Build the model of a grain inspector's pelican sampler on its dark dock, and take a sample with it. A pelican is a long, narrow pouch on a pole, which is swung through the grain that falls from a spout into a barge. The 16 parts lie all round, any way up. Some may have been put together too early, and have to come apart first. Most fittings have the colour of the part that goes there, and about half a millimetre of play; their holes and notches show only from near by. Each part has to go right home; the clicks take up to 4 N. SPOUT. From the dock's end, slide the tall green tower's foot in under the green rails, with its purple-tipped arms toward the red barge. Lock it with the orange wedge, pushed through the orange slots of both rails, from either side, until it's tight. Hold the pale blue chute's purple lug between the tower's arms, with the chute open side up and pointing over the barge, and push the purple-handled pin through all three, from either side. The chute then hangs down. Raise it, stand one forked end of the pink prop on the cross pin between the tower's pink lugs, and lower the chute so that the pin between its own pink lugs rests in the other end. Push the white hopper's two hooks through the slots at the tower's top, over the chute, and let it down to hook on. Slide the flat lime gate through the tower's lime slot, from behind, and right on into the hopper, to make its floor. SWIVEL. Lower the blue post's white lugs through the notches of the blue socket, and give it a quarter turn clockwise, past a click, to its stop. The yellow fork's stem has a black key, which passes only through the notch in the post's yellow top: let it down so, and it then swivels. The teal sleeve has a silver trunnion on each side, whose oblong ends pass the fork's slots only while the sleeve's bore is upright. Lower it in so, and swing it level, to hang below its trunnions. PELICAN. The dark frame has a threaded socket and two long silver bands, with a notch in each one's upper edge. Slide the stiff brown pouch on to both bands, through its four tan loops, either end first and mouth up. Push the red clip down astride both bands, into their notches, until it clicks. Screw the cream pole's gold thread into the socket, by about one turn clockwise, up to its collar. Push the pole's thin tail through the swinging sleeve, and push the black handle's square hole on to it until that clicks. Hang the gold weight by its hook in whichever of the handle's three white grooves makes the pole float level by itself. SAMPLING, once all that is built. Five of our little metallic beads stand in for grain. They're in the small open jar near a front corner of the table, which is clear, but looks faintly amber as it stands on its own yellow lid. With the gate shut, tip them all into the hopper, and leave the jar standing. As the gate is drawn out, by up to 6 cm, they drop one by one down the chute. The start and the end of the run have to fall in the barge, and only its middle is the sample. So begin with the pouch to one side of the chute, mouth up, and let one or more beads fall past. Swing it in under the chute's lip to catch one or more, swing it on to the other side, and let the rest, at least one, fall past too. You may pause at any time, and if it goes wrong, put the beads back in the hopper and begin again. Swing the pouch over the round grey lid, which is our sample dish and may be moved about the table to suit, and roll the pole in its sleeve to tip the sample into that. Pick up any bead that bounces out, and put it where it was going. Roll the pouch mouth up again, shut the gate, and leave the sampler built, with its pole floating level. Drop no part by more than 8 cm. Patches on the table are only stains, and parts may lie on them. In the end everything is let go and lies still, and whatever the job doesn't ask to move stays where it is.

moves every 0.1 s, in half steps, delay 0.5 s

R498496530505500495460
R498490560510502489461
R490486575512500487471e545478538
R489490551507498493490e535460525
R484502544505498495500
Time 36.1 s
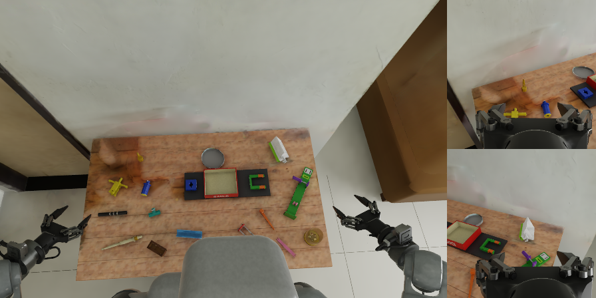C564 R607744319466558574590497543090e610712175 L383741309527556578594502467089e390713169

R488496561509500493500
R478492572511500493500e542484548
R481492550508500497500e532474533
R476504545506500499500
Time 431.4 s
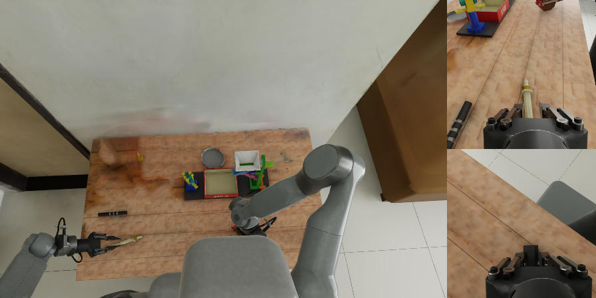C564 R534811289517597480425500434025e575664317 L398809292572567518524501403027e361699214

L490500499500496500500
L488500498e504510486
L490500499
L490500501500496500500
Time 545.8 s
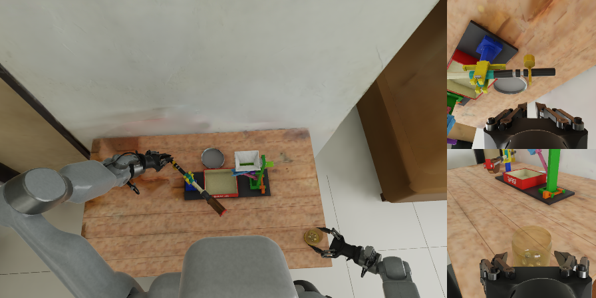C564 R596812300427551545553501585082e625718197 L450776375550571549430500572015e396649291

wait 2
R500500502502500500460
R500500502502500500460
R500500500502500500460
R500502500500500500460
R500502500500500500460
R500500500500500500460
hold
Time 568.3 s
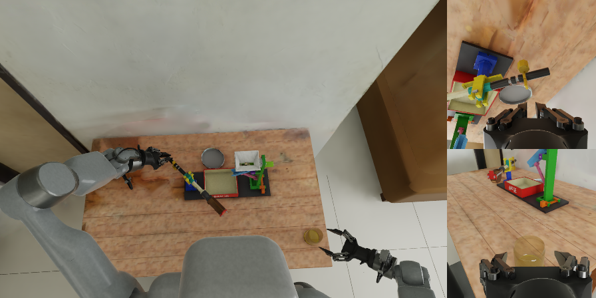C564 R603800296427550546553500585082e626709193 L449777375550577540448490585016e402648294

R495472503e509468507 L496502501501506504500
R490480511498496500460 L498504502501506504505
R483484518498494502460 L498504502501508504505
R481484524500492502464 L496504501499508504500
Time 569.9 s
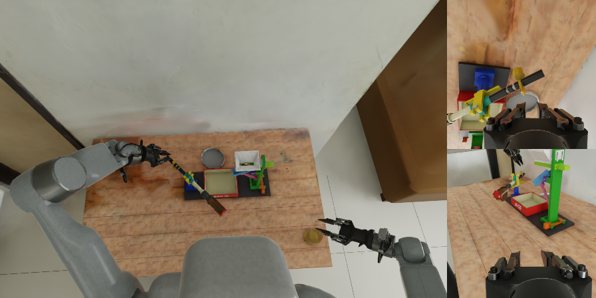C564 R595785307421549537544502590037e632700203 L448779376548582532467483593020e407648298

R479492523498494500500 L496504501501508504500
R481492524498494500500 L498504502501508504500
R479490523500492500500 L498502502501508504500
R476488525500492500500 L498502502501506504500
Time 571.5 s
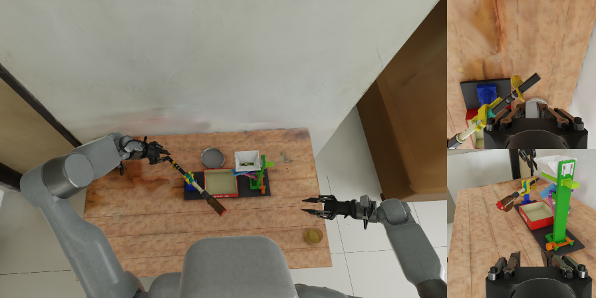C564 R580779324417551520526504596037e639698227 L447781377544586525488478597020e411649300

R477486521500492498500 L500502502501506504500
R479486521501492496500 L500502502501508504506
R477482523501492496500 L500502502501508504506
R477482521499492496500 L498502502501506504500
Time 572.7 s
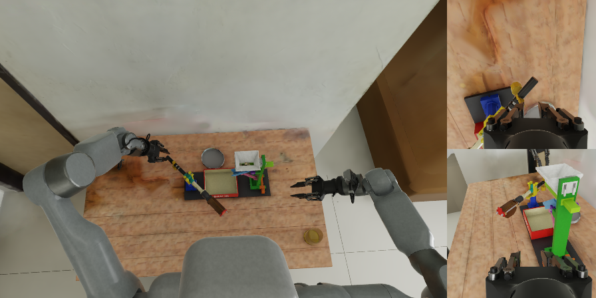C564 R569771336419559507513505599037e639696244 L445782377539590520506476597025e411650301

R477478519499492492500 L499502504501506504500
R479480521501492492500 L502502502501508504500
R479478519501492492500 L500504502501508504500
R479478519501492490500 L500502502499508504500
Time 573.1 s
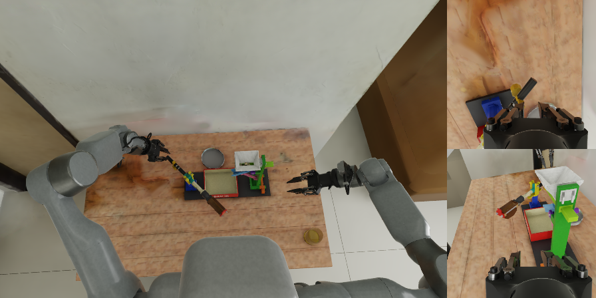C564 R565768339422562503508506600037e639694250 L445782378537591518511476596025e412651302

R481480518501494492500 L498502502499506504500
R481480518501494492500 L497502504501506504500e492506499
R486480516499494490500 L498504502501508504500e490506499
R483474518502494488500 L500502502501508504500
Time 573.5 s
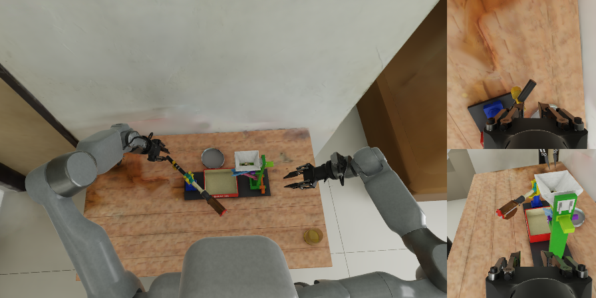C564 R562765343425567499504506600037e638693257 L445783378535592517517476596025e411652302

R483474520502494488500 L500502502501510506500
R481474520502494488500 L502502502501510506500
R481474520502494488500 L499502504501510504500e496508501
R484478514501494492500 L498502502501506504500e488508500
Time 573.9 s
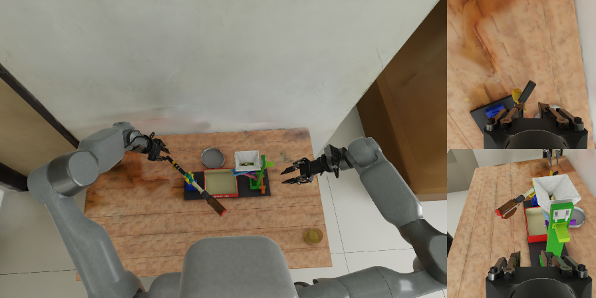C564 R559762346430571496500506600037e636691262 L445783378533593515523476594025e412652303

R488478515501496490500 L499502504501506504500
R490478515502498488500 L502502502499510504500
R485470518504496486500 L500502502499510504500
R486470516502496486500e482462528 L497502504501510506500
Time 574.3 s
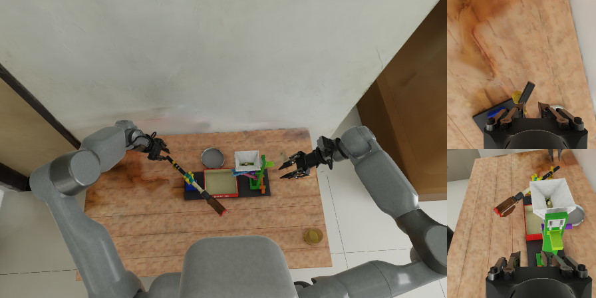C564 R557758349437577494498506600037e634688268 L444784379531594514530476593025e412652303

R486470516502496486500e480456528 L500504502501510506500
R490474515502496488500 L500504502501510506500e490508501
R492474515504496488500 L496504501501510506505e486510498
R494474515504498486500 L501502504501508504505
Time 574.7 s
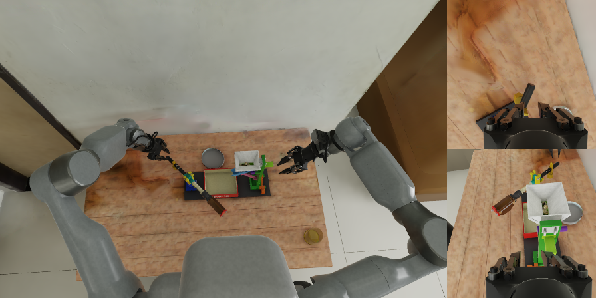C564 R555754352443582493497506600037e632684272 L444784379529595513535477591025e412654304

R494472513504500484500 L501502504501510504500
R492472513504498484500e476446517 L500502502501510506500
R492472513502498486500e472440516 L497502504501510506500
R494474513502498486500 L500502502501508504500e490508501
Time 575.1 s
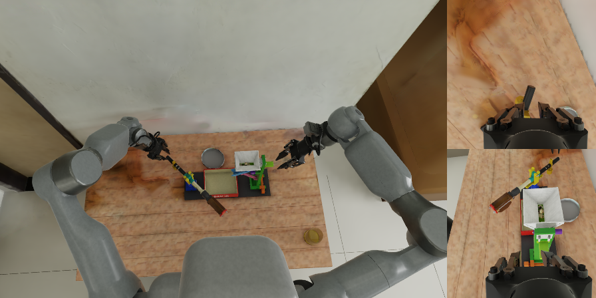C564 R554749355451587493495505600037e629678277 L443785379525596511543478588026e412654304

R495490520505500480500 L495504503503514508500e492510501
R497508522507500475500 L497506504502520512500
R494510515507500481500e463446517 L503504505501518510500
R493514505501498492500e473454506 L501502504501510504500
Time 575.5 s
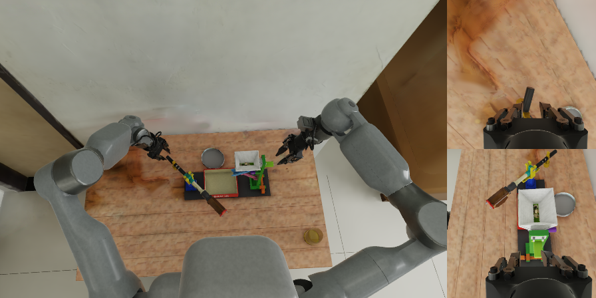C564 R553744357460591494495504600037e625671280 L443785379522597511549479585030e413655305

R500516500 L498502502502506502500e484510498
R500520500 L498502500501506504500e480512497
R496520499 L502502500
R497522495e490482501 L504502501500504502500
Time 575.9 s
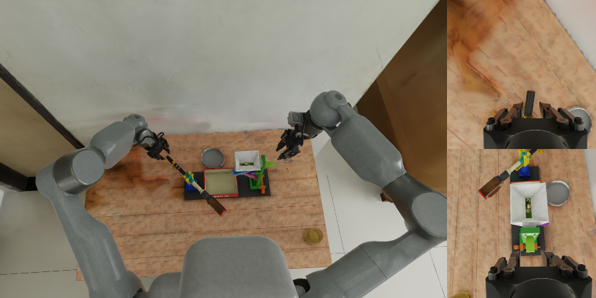C564 R554743361471596498496501600037e621664284 L442786380518598510558481579030e413656306

R497520495e488476500
R500514498 L502502500500504502500
R496512499
R496512497 L500502502500504502500e490508499
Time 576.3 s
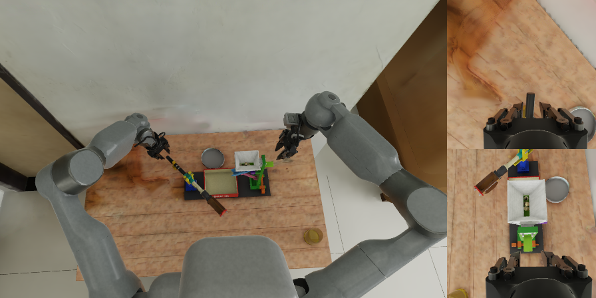C564 R553746362474597499496500600037e617659285 L442786380515598510564483575030e412657306

R497514495e492486501 Le488508498
R497514495e490482501 L502500502502502500500
R498512498
R496510499 L498500500499504504500
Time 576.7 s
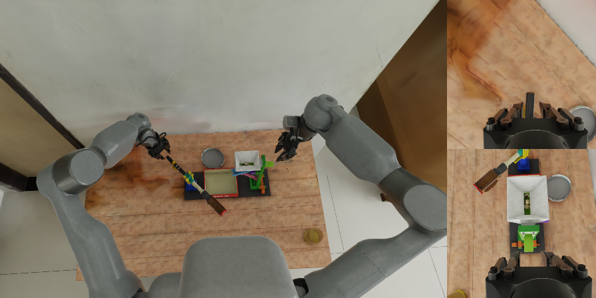C564 R553749362474597498496501600037e616657285 L442787380514599510565484574030e412657306

R496510497 L498500502
R497514495 L500500502502504502500
R497514495e492490503
R497514495e492488503 L500502498500504502500
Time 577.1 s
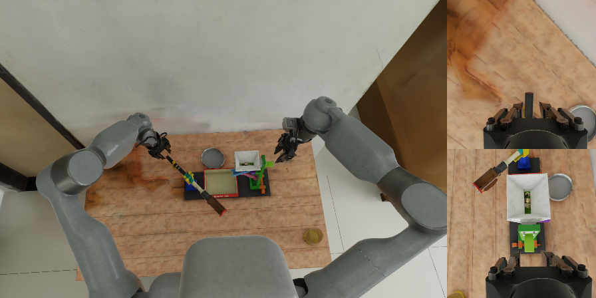C564 R553751362474597498496501600037e615655285 L442787380514599510566483573030e411658306

R498512498
R496508499
R496506497
R496504497
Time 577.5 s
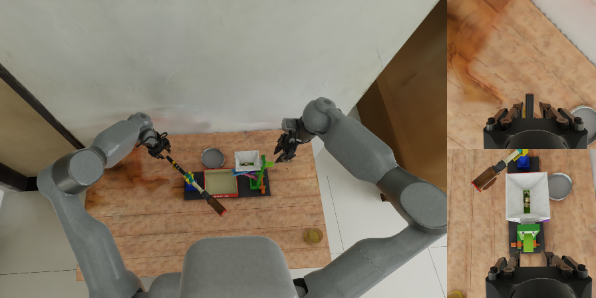C564 R553753362474597498496501600037e615655285 L442787381512599510568485572030e412658306

R494504497
R496504497
R496502497
hold
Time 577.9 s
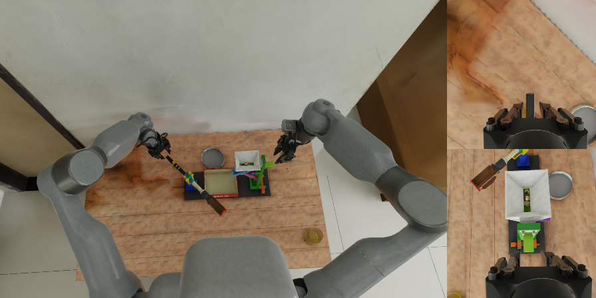C564 R553754362474597498496500600037e614654286 L442787381512599510569485571030e412658306

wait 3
R496520499502500498494
R494538499502500498494
R495542495500500498495
R500526498
R500520498
R498520500
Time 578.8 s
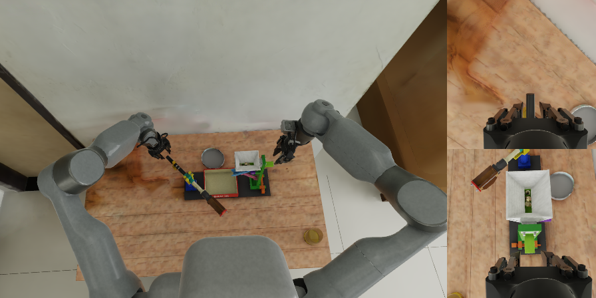C564 R553755362474597499496500600036e614654286 L442787381511599510569485571030e412658306

R498522498
R498518498
R498514500
R498508500
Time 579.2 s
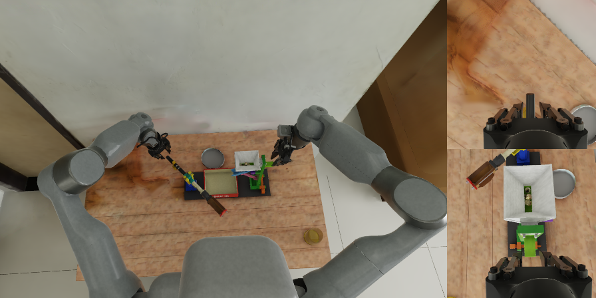C564 R551761362475597499496500600031e613656288 L442787381511599510569485571030e412658306

R498508500
R498508500
R498510500
R498510500
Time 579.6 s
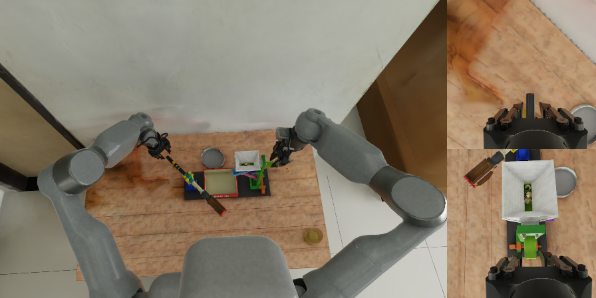C564 R551765362475597499496500600031e613657289 L442787381511599510569485571030e412658306

R498506500
hold
hold
hold
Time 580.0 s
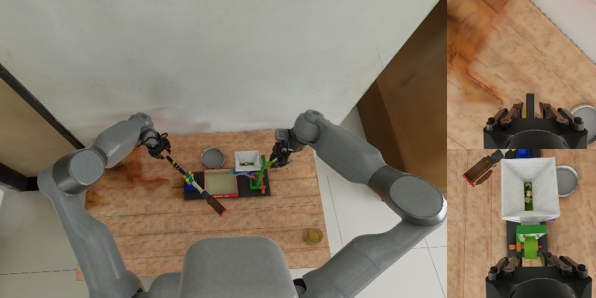C564 R551767362475597499496500600031e613657289 L442787381511599510569485571030e412658306

R498500500500500502468
R498500500500500502468
R500500500500500500479
R500500500500500500481
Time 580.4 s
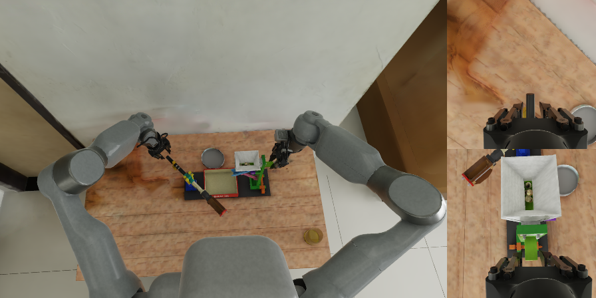C564 R550768362475597499496500600031e613658290 L442787381511599510569485571030e412658306

R500500500500500500481
R500500500500500500481
hold
hold
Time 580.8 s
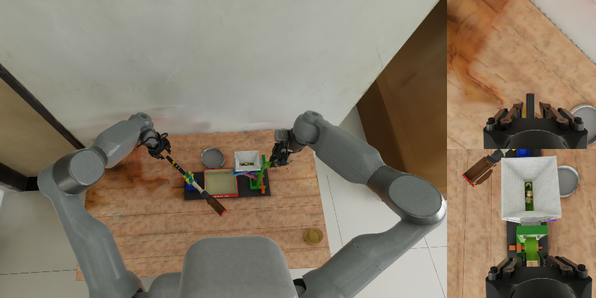C564 R550768361475597499496500600019e613658290 L442787381511599510569485571030e412658306

L500512502502502498500
L502520502503502496500
L500526498503500496500
L500522500503498496500
L498520498503498496500
L498518500
L498514498502500498500
L498514500
L498514500e513500506
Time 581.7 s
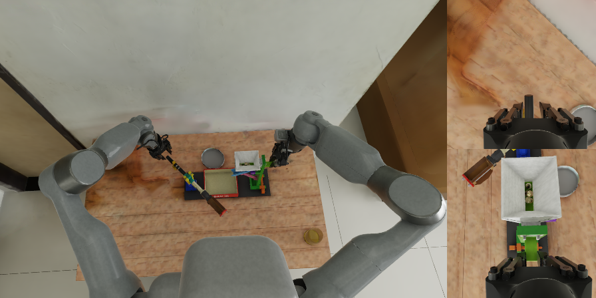C564 R550768361475597499496500600019e613658290 L443790381514598512570482569030e411660307

L498514500e517500508
L498510500
L498510500
L500512502
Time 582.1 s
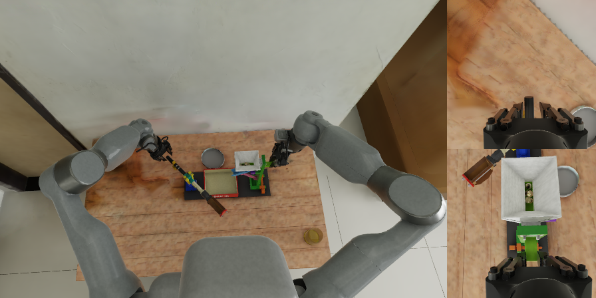C564 R550768361475597499496500600019e613658290 L443793381516598514569479569030e411662307

L500510502
L500510502
L500508502
L500508500
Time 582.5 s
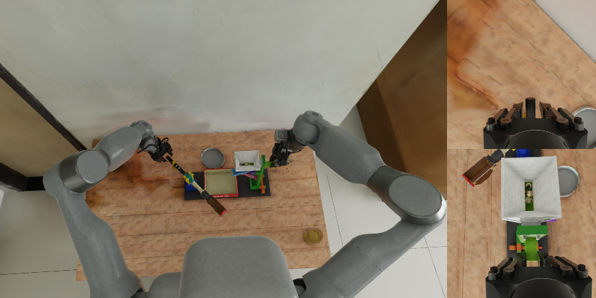C564 R550768361475597499496500600019e613658290 L443796381516598514569479569030e412662308

L500508502
L502510502
L502510502
L500508502
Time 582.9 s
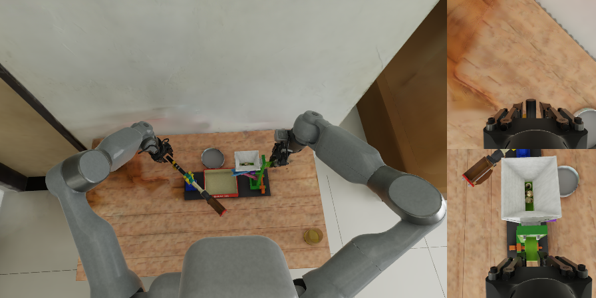C564 R550768361475597499496500600019e613658290 L443798382516598514569479569030e413664309

L500504502
hold
hold
hold
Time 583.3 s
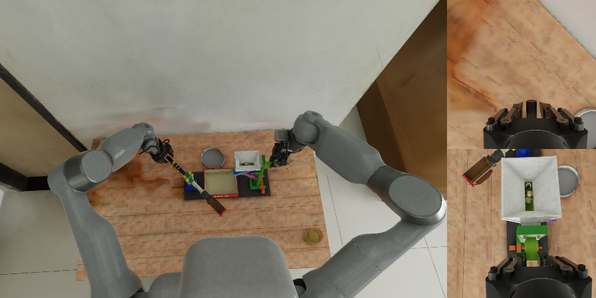C564 R550768361475597499496500600019e613658290 L444800382516598513569479569030e413665310

L500500502500500498470
L500502502500500498470
L498502500500500498480
L500500500500500498486
L500500500500500500486
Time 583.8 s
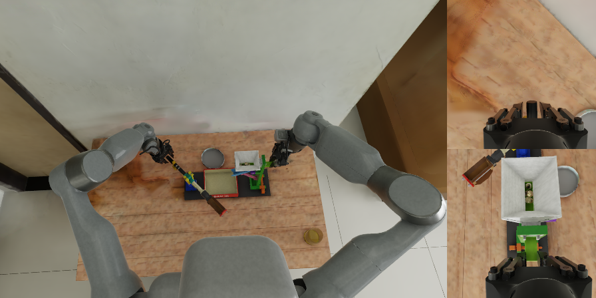C564 R550768361475597499496500600019e613658290 L444800382516598514569479569030e413666310

L500500500500500500486
hold
hold
R506500501
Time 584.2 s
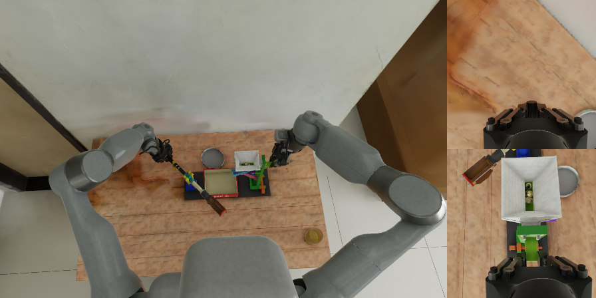C564 R550768361475597499496500600019e613658290 L444800382516598514569479569015e413666310

R512500502
R516500502
R520500503
R520500503
R520500501
R520500501
R522500501
R520500503
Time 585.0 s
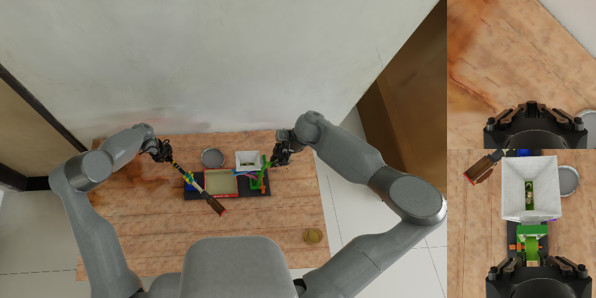C564 R551768362475597499495500600019e613658289 L444800382516598514569479569015e413666310

R520500503
R516500502
R516500502
R516500502
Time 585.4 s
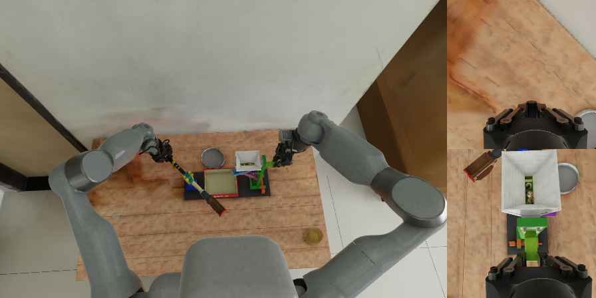C564 R554768362475597499495500600019e614659288 L444800382517598514569478569015e413666310

R518500502
R514500502
R510500501
R508500501
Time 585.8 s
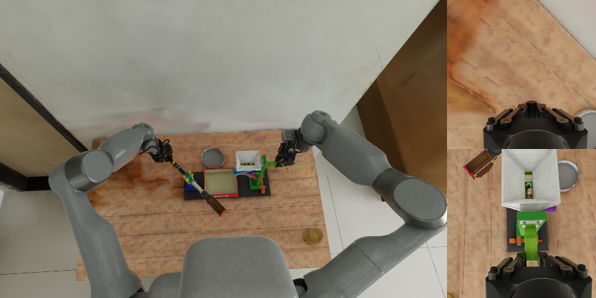C564 R556768362475597499495500600019e615659288 L444800382517598514569478569015e413666310

R508500501
R506500501
R504500501
R504500501
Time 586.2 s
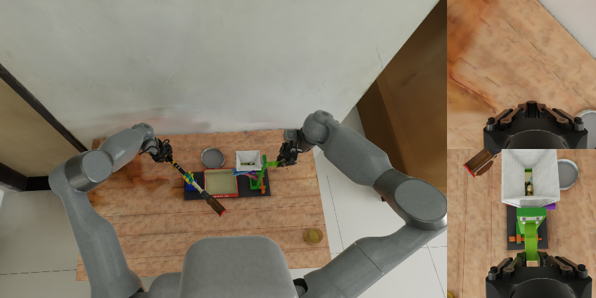C564 R557768362474597499495500600019e616659287 L444800382517598514569478569015e413666310

hold
hold
R506500501
R510502501
R512502502
R512502502
R506502501
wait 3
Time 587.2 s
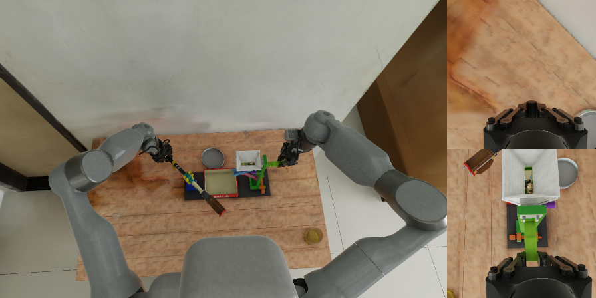C564 R559768362475597499495500600020e616659287 L444800382517598514569478569015e413666310

hold
hold
hold
hold
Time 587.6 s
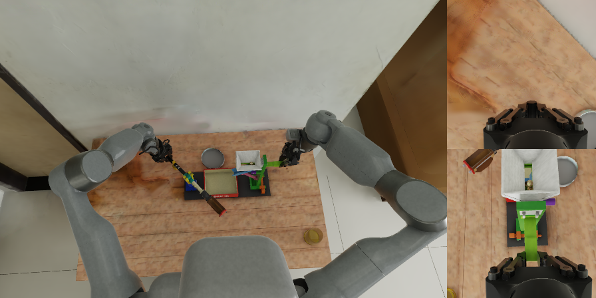C564 R560768362475597499496500600020e616659286 L444800382517598514569478569015e413666310

L491500491500490500490
L484500482500480500490
L483500476500478500490
L483500474500478500490
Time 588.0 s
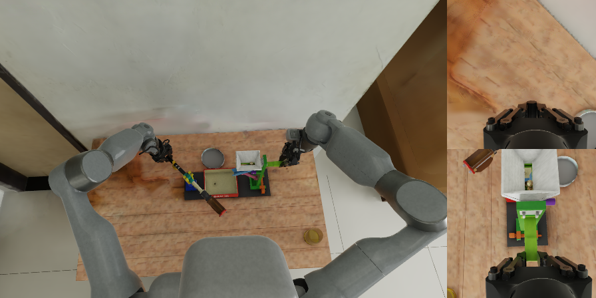C564 R560768362475597499496500600020e616659286 L444800382517598514569478569015e413666310

L483500474500476500490
L483500476500478500490
L485500474500480500490
L486500472500478500490e492482487
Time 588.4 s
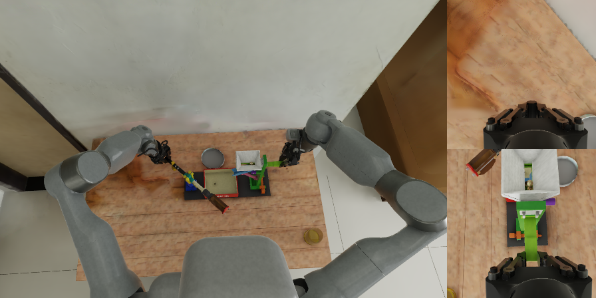C564 R560768362475597499496500600020e616659286 L442800381515598516562478575015e411665309

L487500474500478500490e493482489
L488500472500478500490
L488500470500478500490
L490500470498478500490
